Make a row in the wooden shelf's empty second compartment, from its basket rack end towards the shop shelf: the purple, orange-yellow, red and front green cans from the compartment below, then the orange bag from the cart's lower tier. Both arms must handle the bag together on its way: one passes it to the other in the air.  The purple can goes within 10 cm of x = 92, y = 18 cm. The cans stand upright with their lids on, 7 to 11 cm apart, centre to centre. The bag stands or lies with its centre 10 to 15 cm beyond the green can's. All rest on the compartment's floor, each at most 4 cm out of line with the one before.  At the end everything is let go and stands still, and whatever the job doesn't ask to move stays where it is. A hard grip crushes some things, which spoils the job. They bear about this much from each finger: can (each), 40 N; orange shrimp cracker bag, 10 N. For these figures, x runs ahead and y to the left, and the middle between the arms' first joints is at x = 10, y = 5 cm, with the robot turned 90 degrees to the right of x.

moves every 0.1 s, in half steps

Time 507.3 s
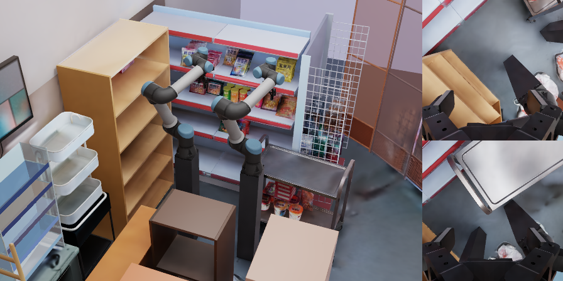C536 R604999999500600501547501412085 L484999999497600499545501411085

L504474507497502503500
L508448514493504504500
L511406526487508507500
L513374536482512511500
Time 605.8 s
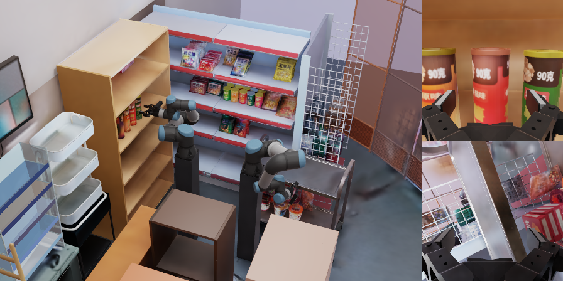C536 R657999978551534579457590490085 L366999999407500536536500593082

R576644474470456446500
R590660481467450436500
R605672492467446430500
R619684506468442424500
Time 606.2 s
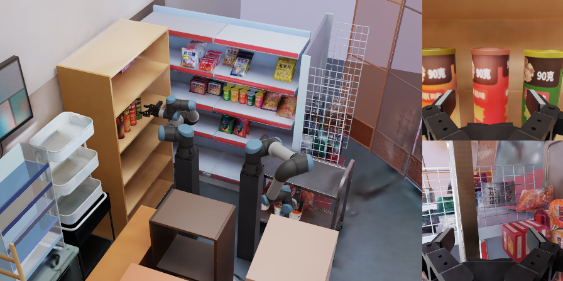C536 R667999976544532584484595472085 L366999999407500536536500593082

R630690524468438417500
R640694545469436413500
R644694568472436408500
R644692593476434405500
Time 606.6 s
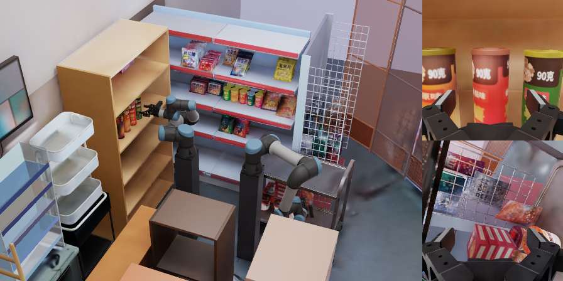C536 R683999979532530590526588461085 L366999999407500536536500593082

R640688617479434404500
R604640599485450427500
R596634616489450426500
R588628632491452426500
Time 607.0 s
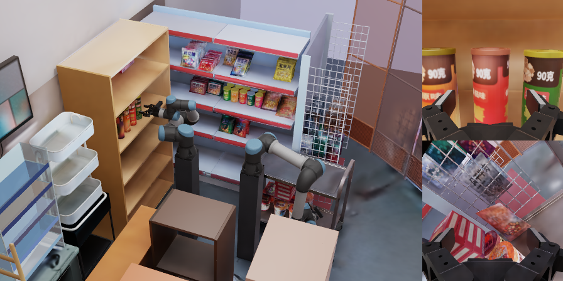C536 R697999992520528594563570466085 L366999999407500536536500593082

R585632654494448419500
R577632672495446417500
R564626684499448416500
R548614688502450419500
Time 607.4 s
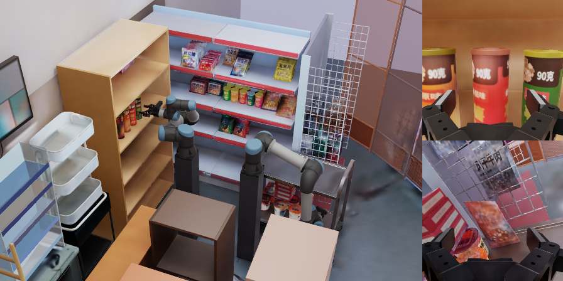C536 R707999999509525596588543481085 L366999999407500536536500593082

R533602684503454425500
R520588674505458431500
R510572659505462441500
R500558638505468449500
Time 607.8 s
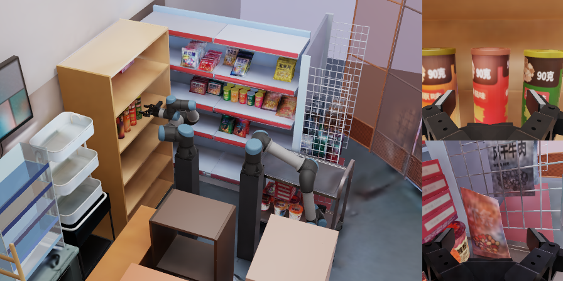C536 R710999999499522597599516498085 L366999999407500536536500593082

R496544613506474459500
R494532582505482472500
R495520553504488483500
R498512532501494489500
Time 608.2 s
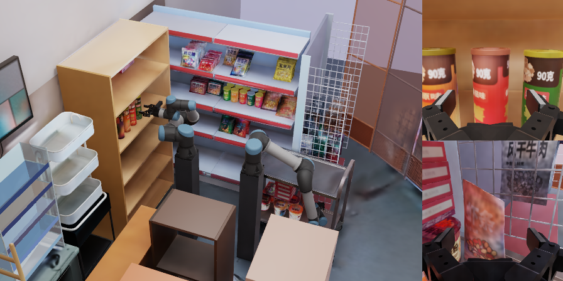C536 R710999999493521598600502507085 L366999999407500536536500593082

R498506517500496494500
R499502511
R500500506
R501500504
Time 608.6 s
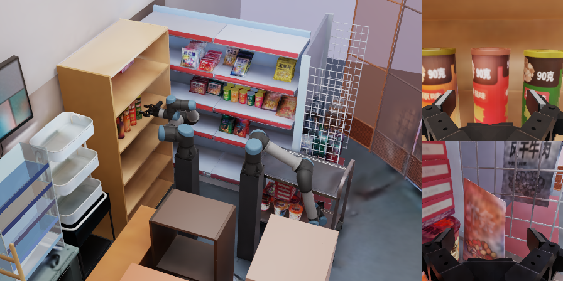C536 R710999999493521598600500507085 L366999999407500536536500593082

hold
hold
hold
hold
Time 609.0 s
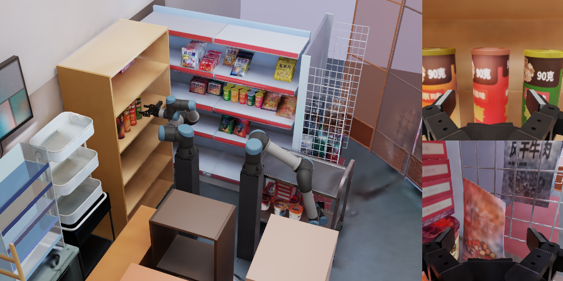C536 R710999999492521597600500508085 L366999999407500536536500593082

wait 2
R497504511
R498506523
R498508533
R498508540
R499510544
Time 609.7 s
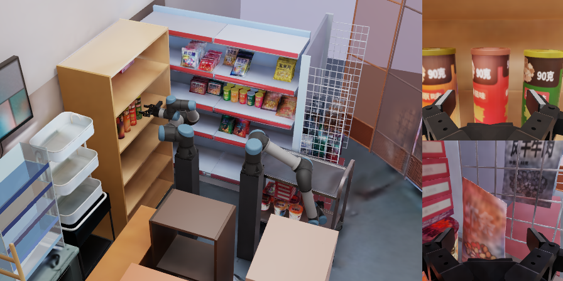C536 R710999999492521597600500508085 L366999999407500536536500593082

R497510546
R499508537
R500508539
R498508540
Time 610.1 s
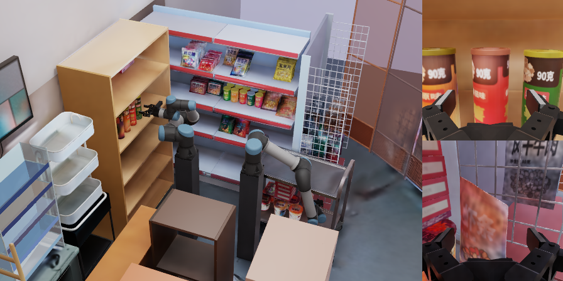C536 R709999999492521597600500508085 L366999999407500536536500593082

R499508544
R499506535
R499506537
R498508540
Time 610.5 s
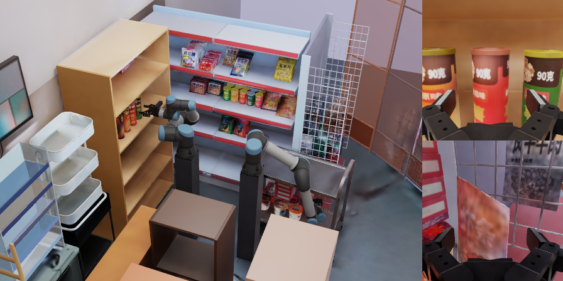C536 R709999999492521597600500508085 L366999999407500536536500593082

R498508542
R499506535
R493498529
R488490519
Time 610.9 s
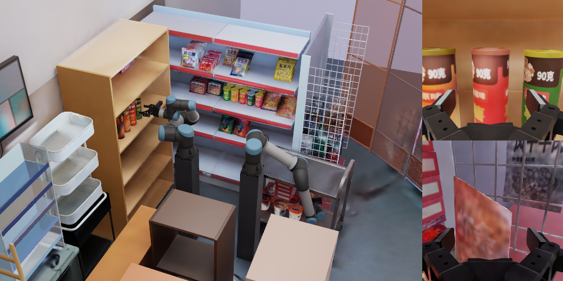C536 R708999999492521597600500508085 L366999999407500536536500593082

R483484515
R483480513
R484476510
R486474510
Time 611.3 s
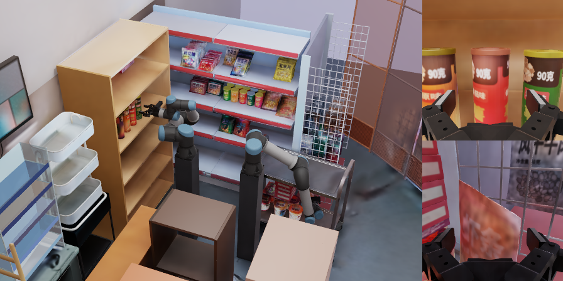C536 R705999999492521597600500508085 L366999999407500536536500593082

R487476507
R489476507
R488480495
R487482483
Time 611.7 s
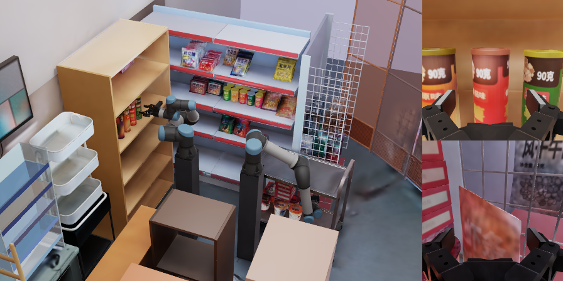C536 R703999999492521597600500508085 L366999999407500536536500593082

R487486472
R485488465500498500500
R481490459
R479490458500496500500
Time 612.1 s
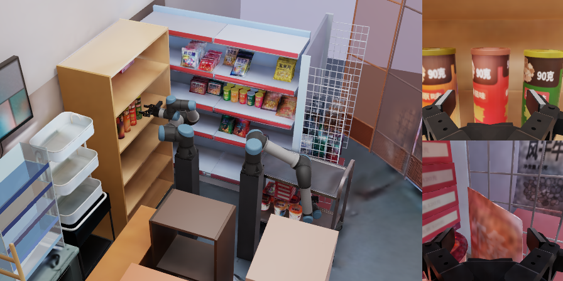C536 R700999999491521597600500509085 L366999999407500536536500593082

R483492465
R481492466500494500500
R479492466500494500500
R476492465500492500500
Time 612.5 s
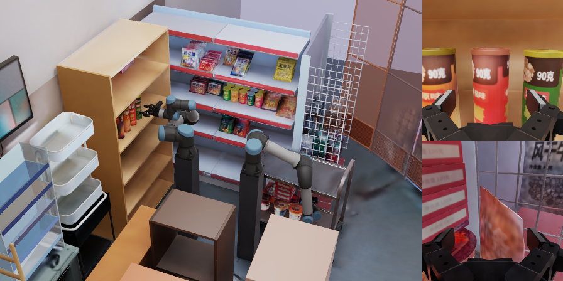C536 R697999999489521597599500511085 L366999999407500536536500593082

R480492470500494500500
R478492471500492500500
R476492471500490500500
R472490470500488498500
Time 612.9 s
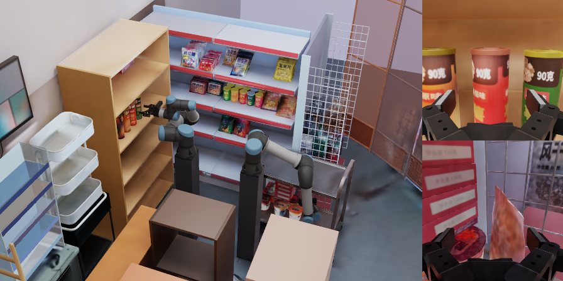C536 R694999999485521597599501515085 L366999999407500536536500593082

R477492473500490498500
R475490473500490498500
R473490474500488498500
R470490473500486500500
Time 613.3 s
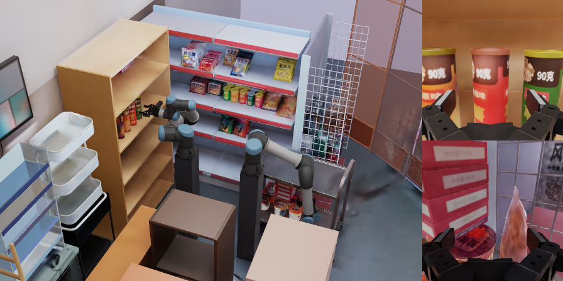C536 R690999999481521596598500520085 L366999999407500536536500593082

R476492477500488500500
R487498474500490500500
R499506471
R508514467
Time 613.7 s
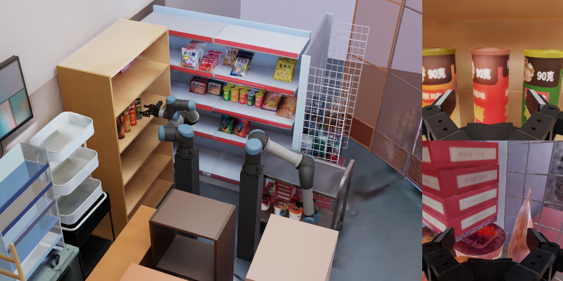C536 R687999999476521595597501524085 L366999999407500536536500593082

R513520462
R512524460
R514528457
R514528457
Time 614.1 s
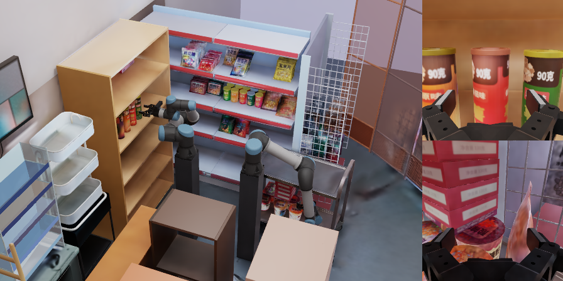C536 R688999999476521595597500525085 L366999999407500536536500593082

R512530458
R510524466
R517516477
R524510488
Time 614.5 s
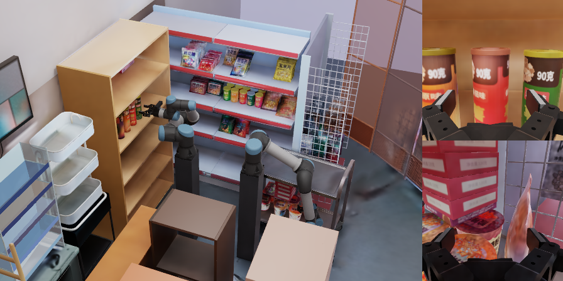C536 R690999999475521595597500525085 L366999999407500536536500593082

R530506496
R533504500
R532502504
R530502505
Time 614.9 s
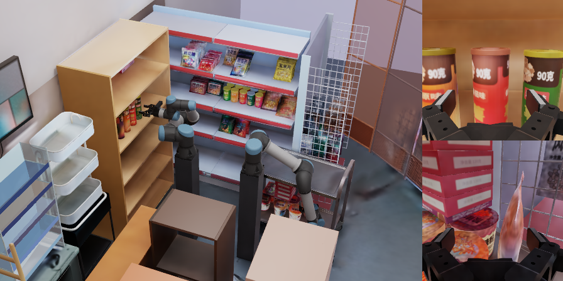C536 R693999999476521595597500525085 L366999999407500536536500593082

R526500506
R524500504
R522500505
R520500505
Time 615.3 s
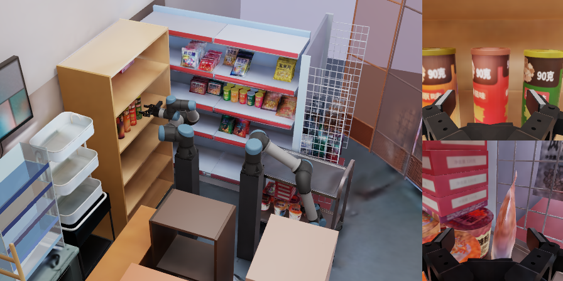C536 R696999999476521595597500525085 L366999999407500536536500593082

R519500503
R517500504
R516500504
R515500502
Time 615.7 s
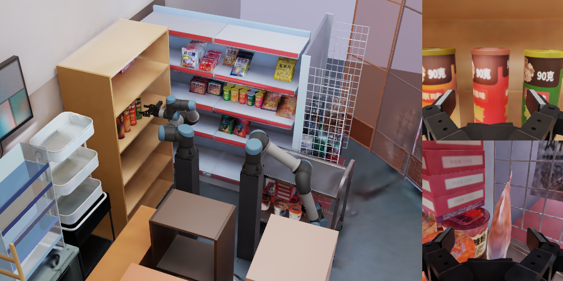C536 R698999999476521595597500525085 L366999999407500536536500593082

R513500503
R513500503
R511500503
R511500503
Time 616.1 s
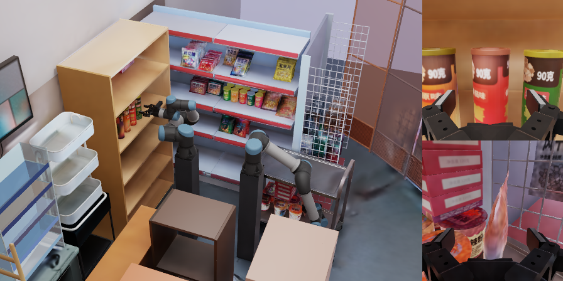C536 R700999999476521595597500525085 L366999999407500536536500593082

R509500502
R509500502
R509500502
R509500502
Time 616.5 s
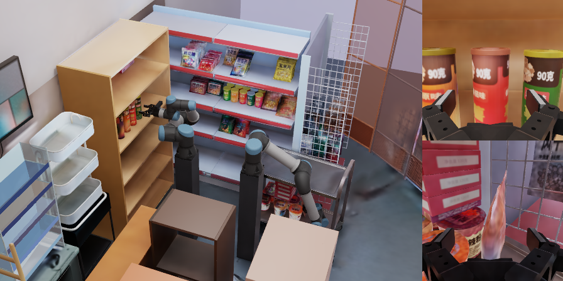C536 R701999999476521595597500525085 L366999999407500536536500593082

R509500502
R509500502
R509500504
R509500504
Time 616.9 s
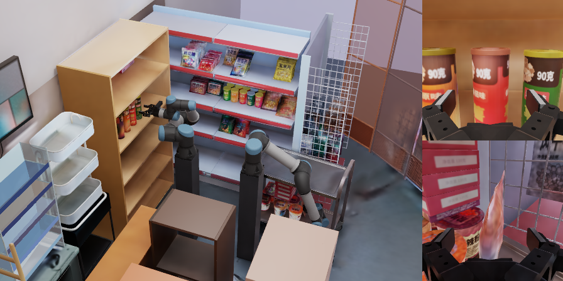C536 R702999999476521595597500525085 L366999999407500536536500593082

R507500502
R506500500
hold
hold
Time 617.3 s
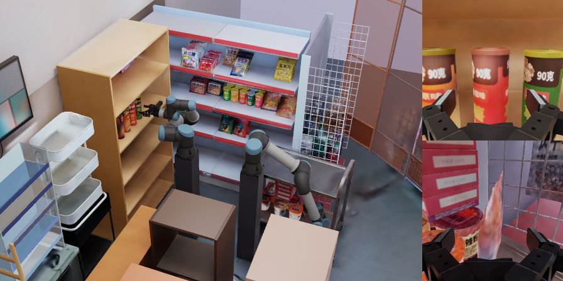C536 R702999999476521595597500525085 L366999999407500536536500593082

hold
hold
hold
R492496502500502500484
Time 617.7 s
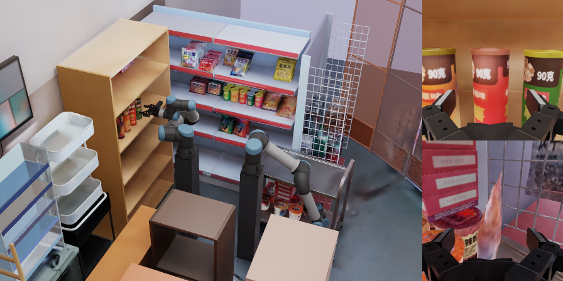C536 R702999999476521595597500525085 L366999999407500536536500593082

R484492502500502500484
R483494515500502500477
R486496524500500500477
R490500534500500498490
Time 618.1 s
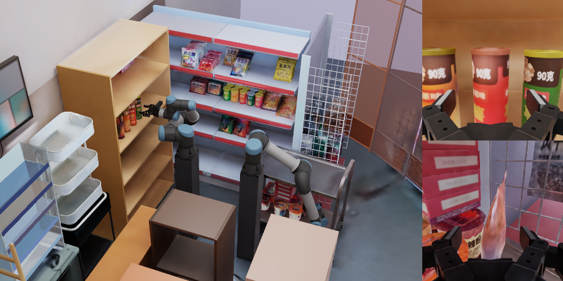C536 R700999999476521595597501524065 L366999999407500536536500593082

R494500533500500498493
R497502536500500498491
R497502536500500498492
R495504538500500500492
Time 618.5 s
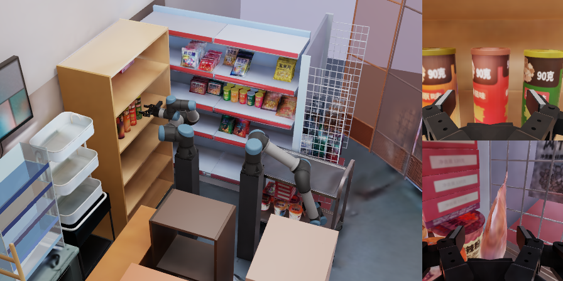C536 R699999999476521595597500524058 L366999999407500536536500593082

R495506536
R494506533
R494506526
R496504517500500500474
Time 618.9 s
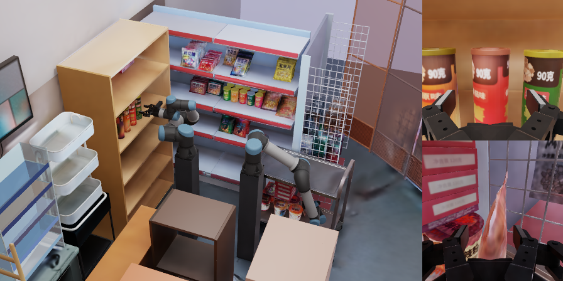C536 R698999999476521595597501524053 L366999999407500536536500593082

R501502510500500500474
R501500506500500498474
hold
R500500502500500498488
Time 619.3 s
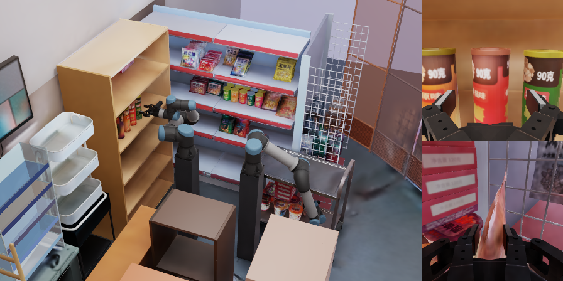C536 R698999999477521595597500524028 L366999999407500536536500593082

hold
R500492500
R500482500
R502458493
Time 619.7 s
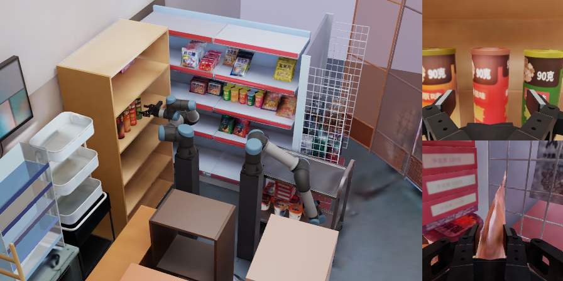C536 R698999999477521595597500524028 L366999999407500536536500593082

R507436486
R507442486
R509454485
R508470490
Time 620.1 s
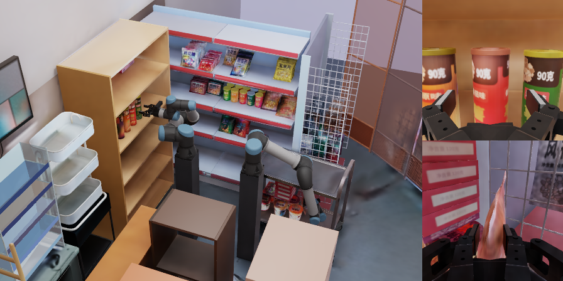C536 R698999999476521595597501524028 L366999999407500536536500593082

R508484492
R507490494
R507494494
R507494494
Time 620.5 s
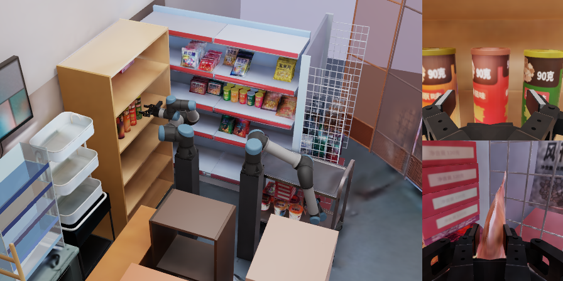C536 R698999999476521595597500524028 L366999999407500536536500593082

R505496497
R503498497
hold
hold
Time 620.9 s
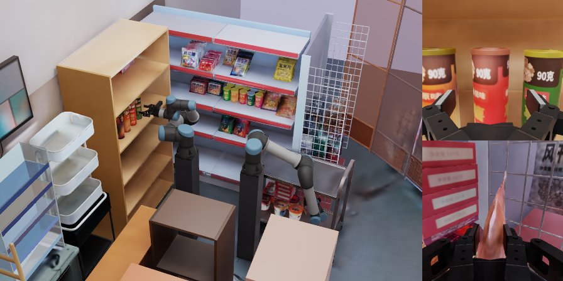C536 R699999999477521595597500524028 L366999999407500536536500593082

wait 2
R501486479502504493500
R503472456507510486500
R502446419507514478500
R500426388507518471500
R493408368505514470500
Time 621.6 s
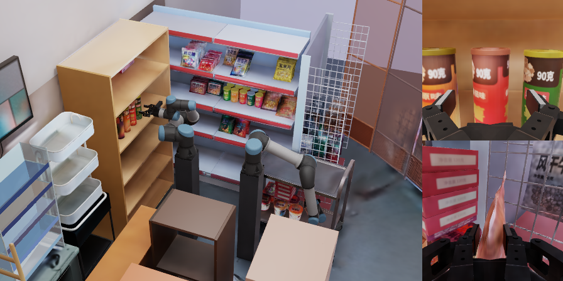C536 R699999999483521596598492519028 L366999999407500536536500593082

R483398356501510473500
R483418387499506480500
R471416386497500486500
R462412384493494489500
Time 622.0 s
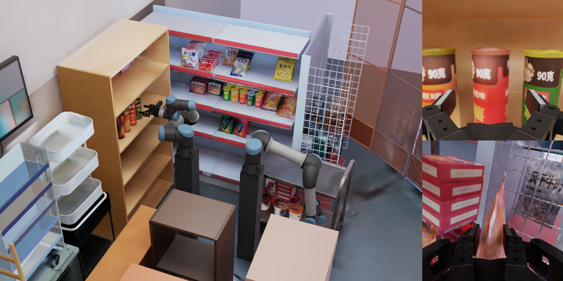C536 R697999999488522597597482516028 L366999999407500536536500593082

R449406373488488495500
R436398364485482498500
R448420394487484499500
R438420394486480503500
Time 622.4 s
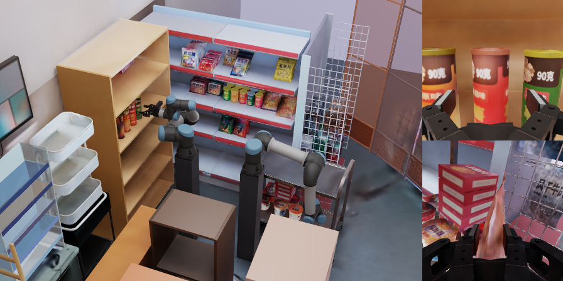C536 R691999999483527595596482523028 L366999999407500536536500593082

R431418392485476506500
R417410385481470507500
R405402378480466509500
R424422406483472506500
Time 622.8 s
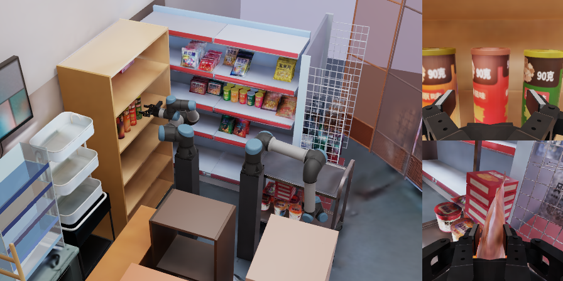C536 R682999998471533590593486535028 L366999999407500536536500593082

R416418408483470506500
R409414410483466506500
R395400411481460507500
R384388412481454507500
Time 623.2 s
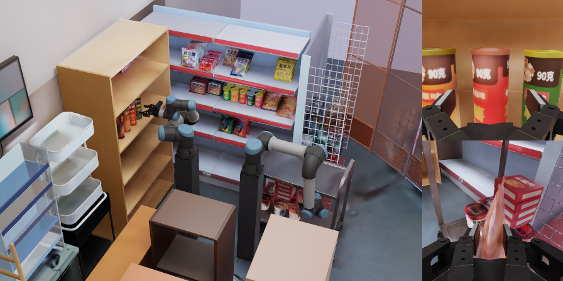C536 R671999987458539582587492548028 L366999999407500536536500593082

R409410435485462504500
R404402448486460503500
R401392461489456505500
R394374480493452506500
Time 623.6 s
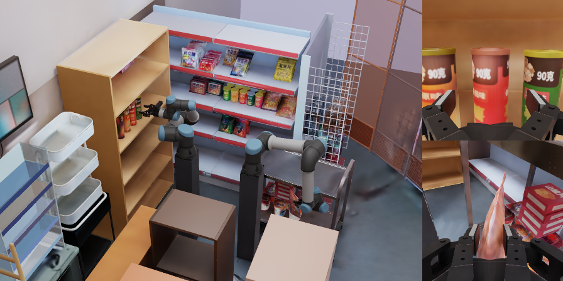C536 R659999980444542571578497563028 L366999999407500536536500593082

R387360496496448507500
R412388504498460507500
R415384522500462508500
R416378536502462510500
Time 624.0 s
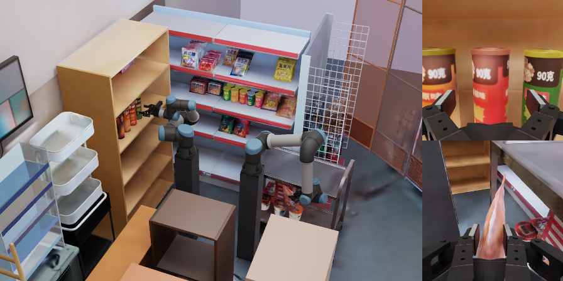C536 R648999980431541559565500576028 L366999999407500536536500593082

R413366553505462513500
R407356565508462514500
R427386554507470513500
R427386562507472513500
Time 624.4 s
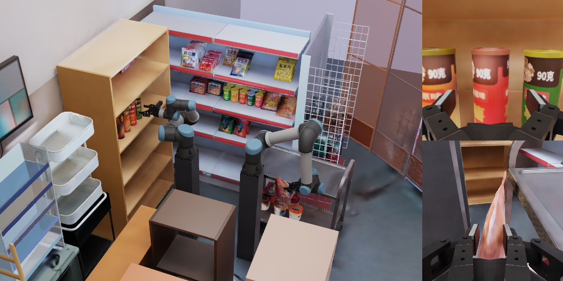C536 R638999987421536549553501585028 L366999999407500536536500593082

R427382568507474513500
R421372580508472514500
R415362588508470516500
R434392571505476513500
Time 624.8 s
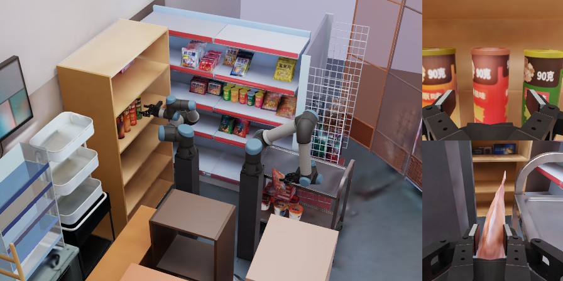C536 R629999995414530541543501590028 L366999999407500536536500593082

R433390575505476513500
R432388580505478513500
R426376591505476513500
R423368602505474513500
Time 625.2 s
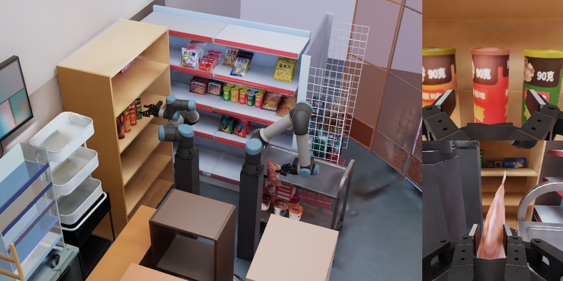C536 R622999999409525533535500594028 L366999999407500536536500593082

R438396582504480509500
R438396586502480508500
R437394591502480508500
R431386602501478506500
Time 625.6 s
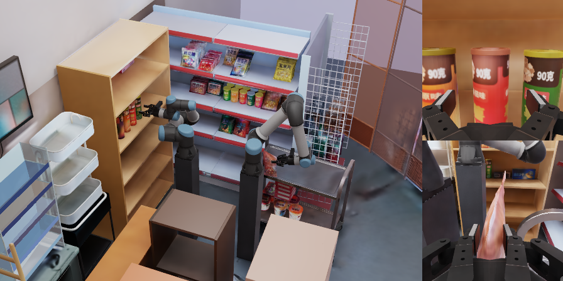C536 R614999999406521525526500597028 L366999999407500536536500593082

R426378614501476504500
R440404590500480502500
R438402595500480500500
R432402598500480500500
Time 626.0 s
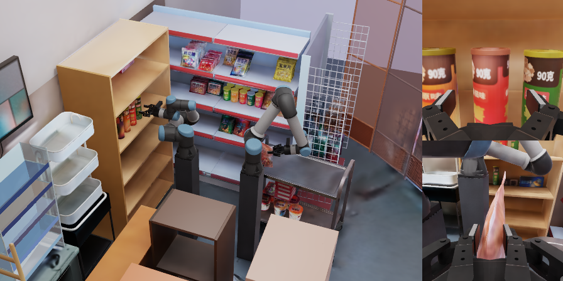C536 R607999999404520517517500598028 L366999999407500536536500593082

R425394608500478498500
R419386618499478496500
R435410593499482496500
R434408596499482494500
